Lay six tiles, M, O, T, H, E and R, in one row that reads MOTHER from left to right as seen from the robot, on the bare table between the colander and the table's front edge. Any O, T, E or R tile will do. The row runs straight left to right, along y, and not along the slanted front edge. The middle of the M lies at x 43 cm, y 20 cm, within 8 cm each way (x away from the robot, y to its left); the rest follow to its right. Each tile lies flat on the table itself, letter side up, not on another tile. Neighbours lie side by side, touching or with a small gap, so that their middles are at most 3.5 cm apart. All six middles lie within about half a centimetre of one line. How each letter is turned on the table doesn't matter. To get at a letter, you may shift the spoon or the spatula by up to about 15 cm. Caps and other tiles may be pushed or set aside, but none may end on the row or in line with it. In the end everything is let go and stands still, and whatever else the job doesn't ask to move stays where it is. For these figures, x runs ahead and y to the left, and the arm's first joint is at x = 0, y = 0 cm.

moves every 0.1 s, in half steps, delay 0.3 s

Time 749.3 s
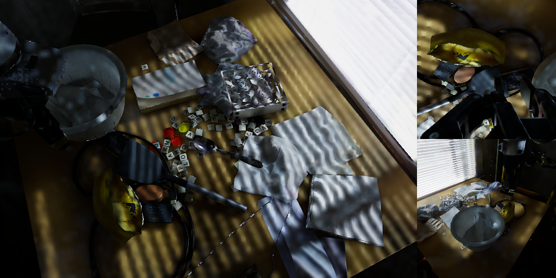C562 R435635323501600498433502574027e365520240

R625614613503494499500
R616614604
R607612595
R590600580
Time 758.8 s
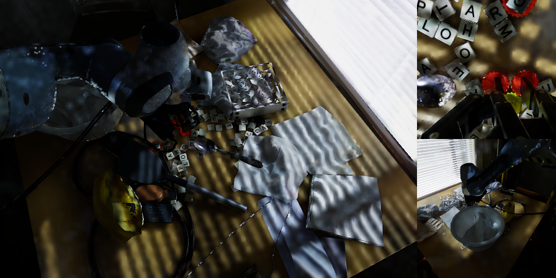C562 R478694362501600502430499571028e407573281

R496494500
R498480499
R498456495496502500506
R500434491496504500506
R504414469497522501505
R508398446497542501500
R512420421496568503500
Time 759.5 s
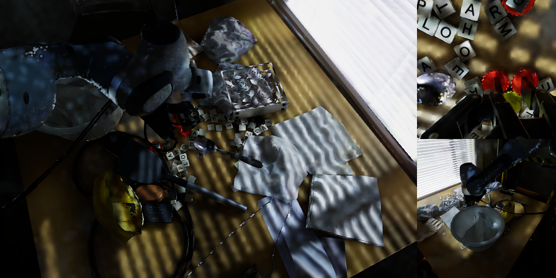C562 R479693362501600502430499571034e407572281

R506448405497584505500
R500488413499592506500
R497516429500594504500
R494526457502580501500
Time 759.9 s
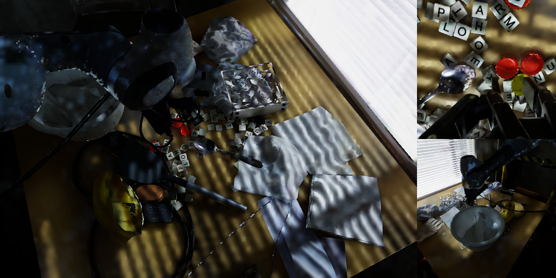C562 R483684357503600502444500583034e406567279

R493528479502566501500
R493520496503544499500
R496516505503528499500
R498510504503518499500
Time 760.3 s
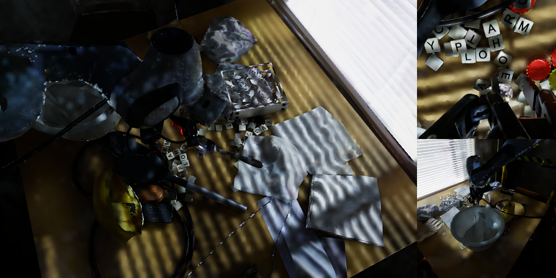C562 R485688347501600500485500599034e406565278

R500504504503514499500
R501498503503512499500
R503492504501510498500
R502490505501510498500
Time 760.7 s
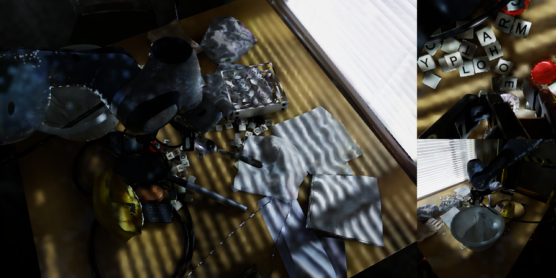C562 R485692347501600500493500600034e406567279

R502490505501510498500
R502490505503508499500
R500490504502506501500
R501492503
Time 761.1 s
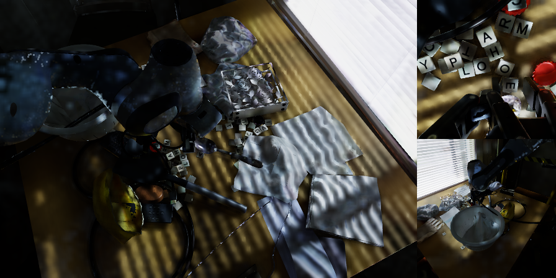C562 R485692347501600500494500600034e406567279

R500492500
R499494497
R497496496
R495498496
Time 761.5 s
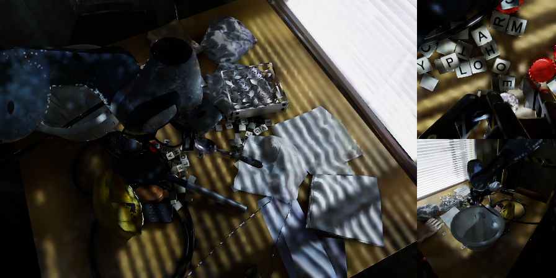C562 R485691348502600501497499600034e405567280

R495498497
R495498497
R495498497
R496498498
R496496498
R498496499
hold
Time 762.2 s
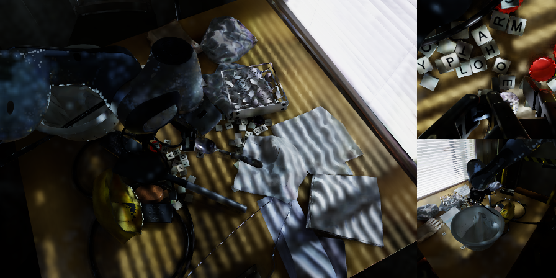C562 R485691348501600501497499600034e405567280

hold
hold
hold
hold
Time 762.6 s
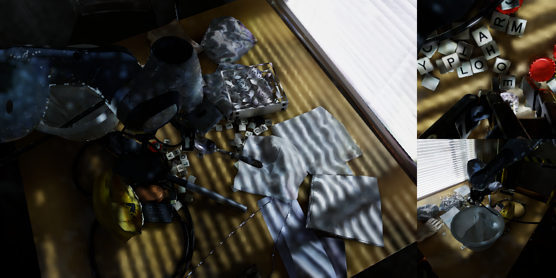C562 R485691348501600501497499600034e405567279

R497504496
R495508496
R494512495
R493516492497498501500
R494516495
R495516496
R497514496
R497514496
R499514497
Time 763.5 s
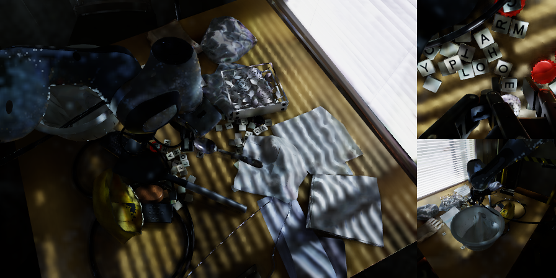C562 R484691347500600500497500600034e405567279

R499512497
R501512498
R503510499
R504506502
R505502503
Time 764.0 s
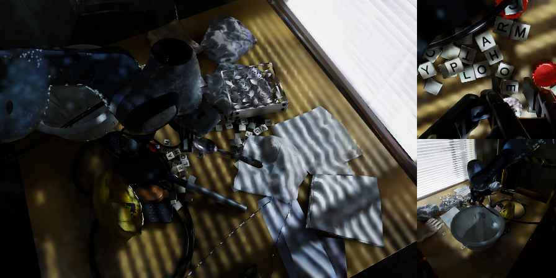C562 R484692347500600500497500600034e405567280

R505500503
R505500503
R506500501
R504500500
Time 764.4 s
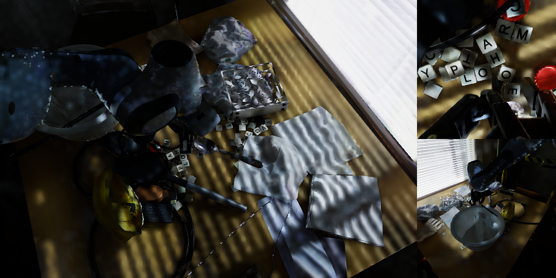C562 R483693347500600499497501600034e405567280

hold
hold
hold
R501500498500500500466
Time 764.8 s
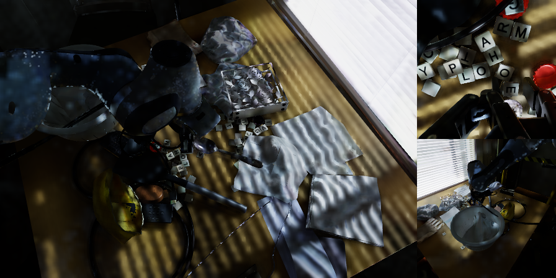C562 R484693347501600500497500600034e405567280

R501500498500500500466
R501500498500500500469
R501500498500500500479
R501500498500500500483
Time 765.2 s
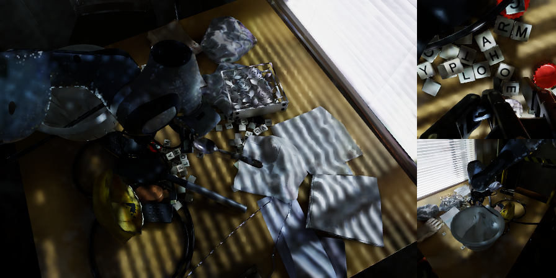C562 R484693347501600500496500600026e405567280

R501500498500500500483
R501500498500500500483
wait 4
R494480499
R485460499
R479410488
R472362475
R441338433499496502490
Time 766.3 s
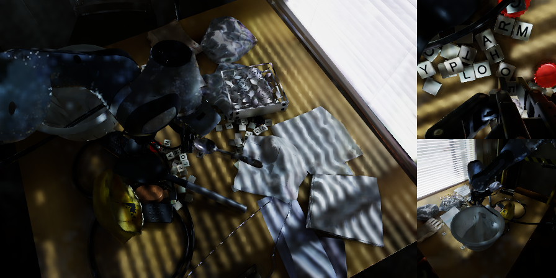C562 R484693347501600500496500600017e405565279

R411332394498490504490
R376366357497478505490
R352400334495466506490
R335436328497454505490
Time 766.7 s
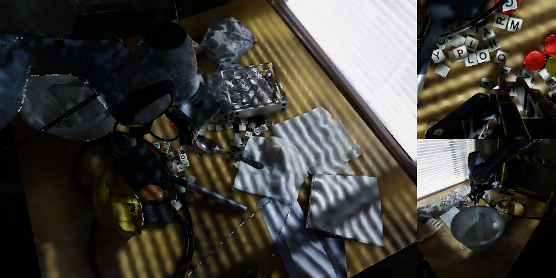C562 R484675344504600502494499600017e400554274

R330460330498446504490
R322474341501440503490
R315478354502436501490
R305484380504436500490
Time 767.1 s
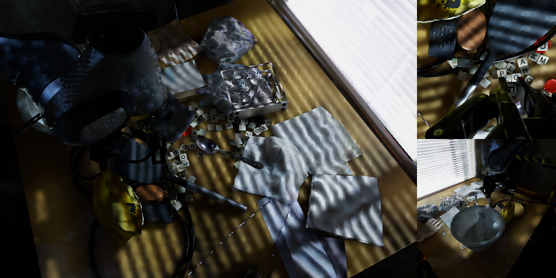C562 R467664322501600499474501597017e388535260

R297488401504436500490
R292504438505442498490
R292520470504446497490
R306544510504458497490
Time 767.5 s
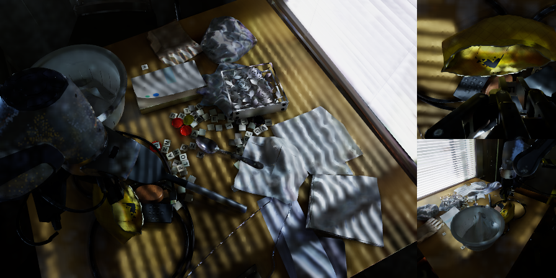C562 R441665304499600499444501583017e376524247

R321564537504468497490
R368580551504482497490
R409592558501494498490
R452592548
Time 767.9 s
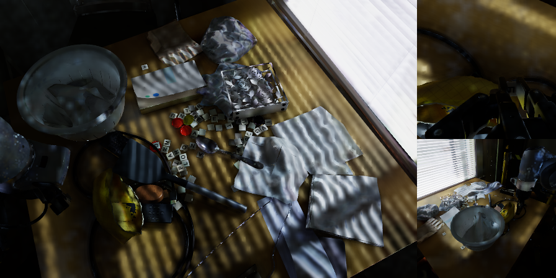C562 R412672304500600500425500566017e367520244

R480590537
R498574530499506502490
R507558526500506500490
R510542520500508500490
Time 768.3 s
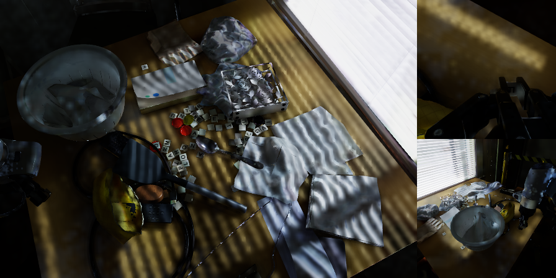C562 R399684309501600501421500561017e370524253

R507530517500508500490
R506518516500506500490
R505508513501506498490
R505502513499506497490
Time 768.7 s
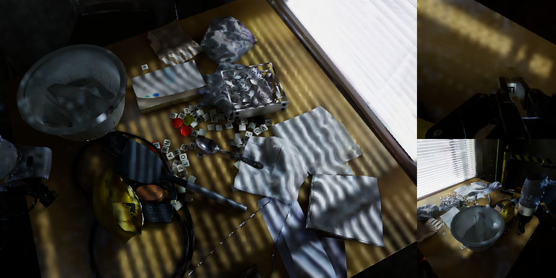C562 R400692311500600501421499561017e376528260

R505500512499506497490
R504498511499506497490
R504500511500506500490
R503500508
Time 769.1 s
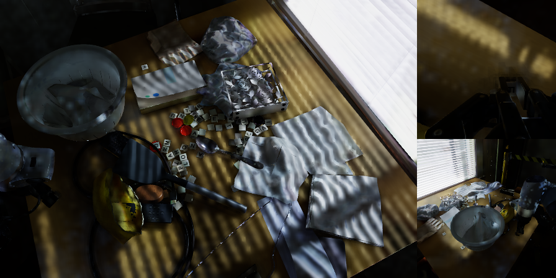C562 R400693311500600501421500561017e377529262

R502500505
hold
hold
hold
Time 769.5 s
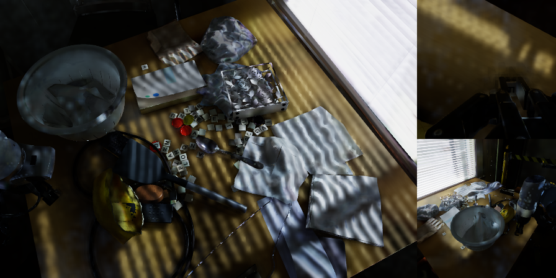C562 R400693312500600501422500563017e376530263

hold
hold
hold
hold
hold
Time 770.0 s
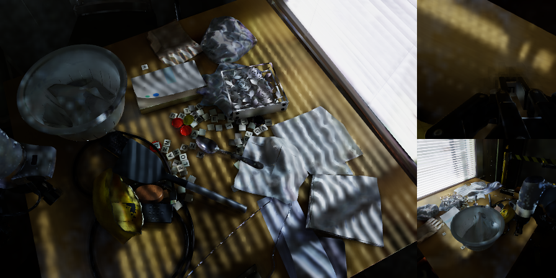C562 R400693313500600501423500563017e377530263

hold
hold
hold
hold
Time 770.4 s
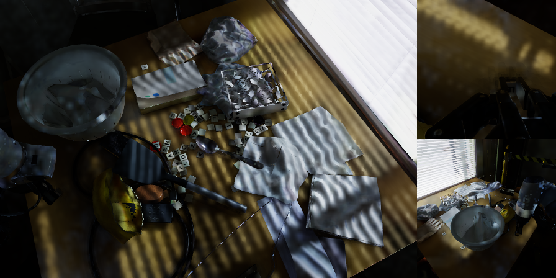C562 R400693313500600501423500563017e377530263

R500500500
R500502500
R500504500501500498514
R500504500501500498507
R500502500501500498507
hold
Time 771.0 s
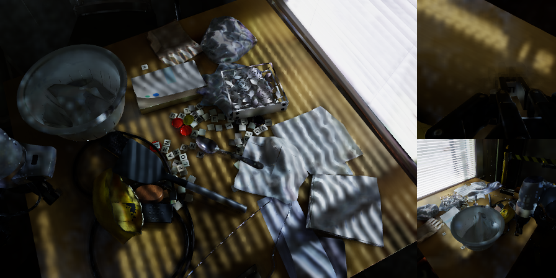C562 R400693313500600501423500563017e377530263

R499482497
R500464496
R505424480
R510388465
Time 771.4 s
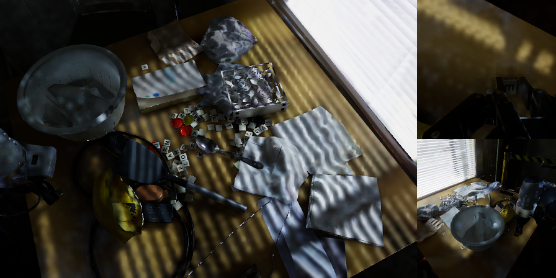C562 R400693313500600501423500563024e376529262

R546370438500496500500
R581368413501492498500
R624390411503482499506
R649414419503476499506
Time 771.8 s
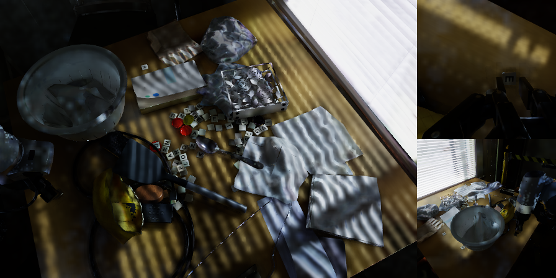C562 R402686312500600500423500564024e374526257

R663442457502468501505
R672460495502462501500
R669478547501458503500
R666496584501456503500
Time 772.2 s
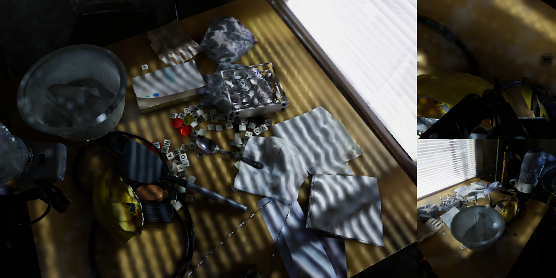C562 R424669300502600500418501557030e369520243

R657516617500456504500
R651530636500456504500
R636544654500458504500
R626552666500462504500
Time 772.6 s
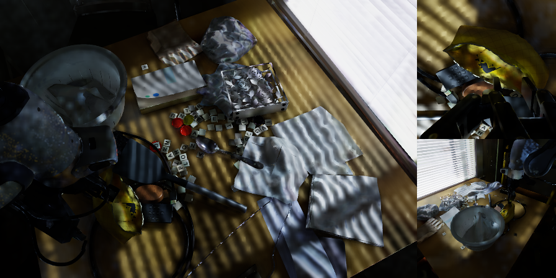C562 R448662307503600502408503540031e377524247

R601570672500470504500
R581586671500476504500
R552604648500482504500
R530616626498488504500
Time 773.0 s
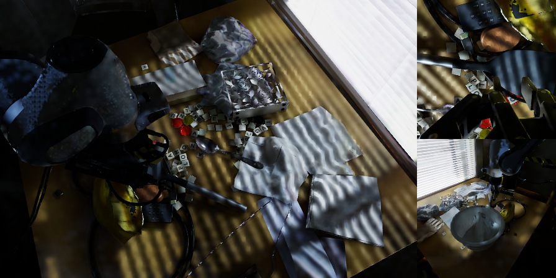C562 R465666328503600502403502523031e390535260

R517610588499492502500
R513598560
R514576536
R515558523
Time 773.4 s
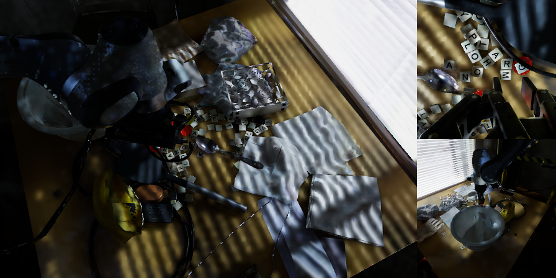C562 R469680347501600502401500517031e399550272

R516542517
R514532516
R514522513
R512516512
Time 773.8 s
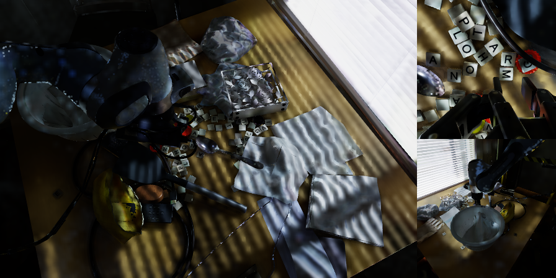C562 R468689350499600501401499516031e402558276

R512514512
R511512510
R511512510
R507512508
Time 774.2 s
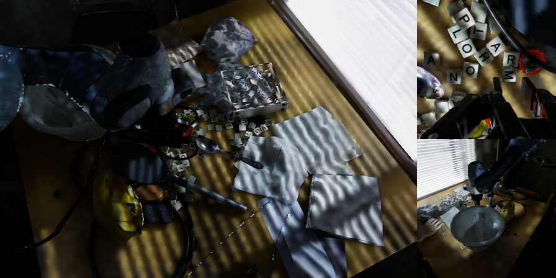C562 R469691351499600501401499516031e403560277

R506510505
R504506502
R502500501
hold
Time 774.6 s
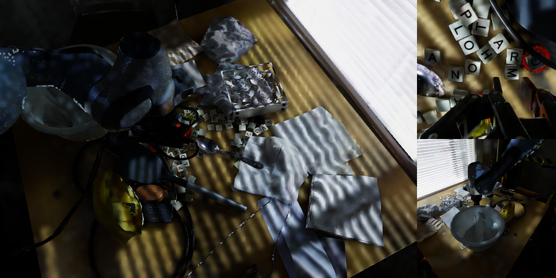C562 R470692352500600502401500516031e403561277

hold
hold
hold
hold
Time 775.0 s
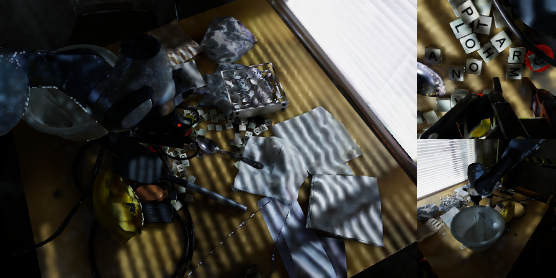C562 R470692352501600502401501516031e403561278

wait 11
R497502496
R495506496497500501500
R494510495
R492514494
R492516494
R494516495496500503500
R495514496
R499512497
R499512497
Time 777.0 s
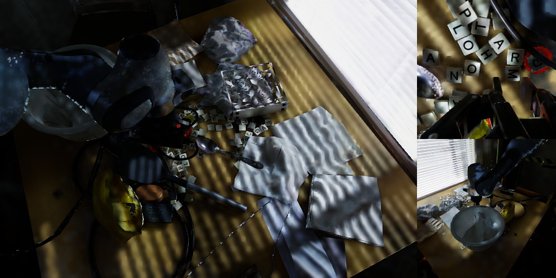C562 R469693352501600501401500516031e403561278

R501512498
R501510498
R500510500
R502508501
R504504502
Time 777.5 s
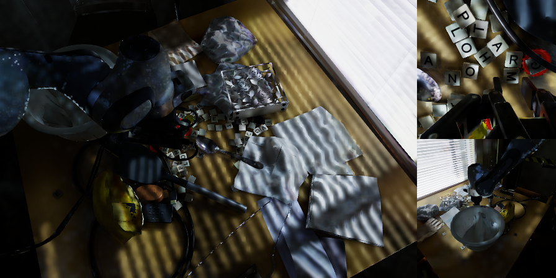C562 R469694351500600501401500516031e403561278

R505500504
R505500504
R505500504
R504500502
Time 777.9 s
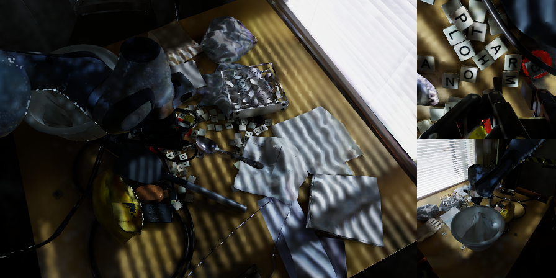C562 R469695351500600500401500516031e403562278

hold
hold
hold
hold
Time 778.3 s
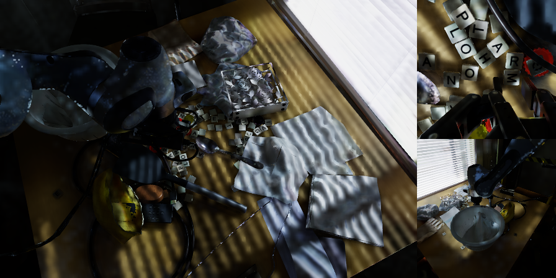C562 R469695351500600500401500516031e404562278

R500500500500500500470
R500500500500500500470
R500502500500500500473
R498502499500500500482
R498502499500500500483
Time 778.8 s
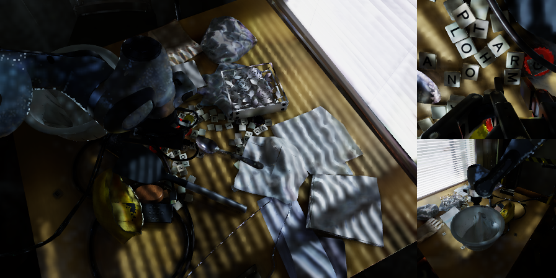C562 R469694352500600500401500516018e404562278

R498502499500500500483
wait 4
R499484497
R500466496
R505422480
R510380465
R506344425
R495326386502502501490
